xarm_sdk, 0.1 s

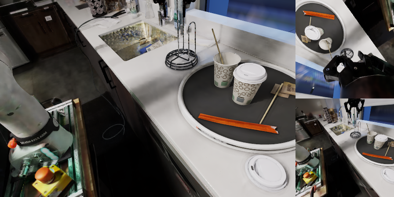R 539 -12 306, 7 15 -99, -76 64 5, 49. Camera 278 -488 473, 18 71 -68, 91 -38 -16
arm.set_servo_cartesian([539.2, -12.0, 306.5, 177.2, 9.3, -130.5])
arm.set_gripper_position(489)

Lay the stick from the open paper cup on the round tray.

arm.set_servo_cartesian([581.4, -13.7, 299.6, 178.7, 10.0, -122.7])
arm.set_gripper_position(493)
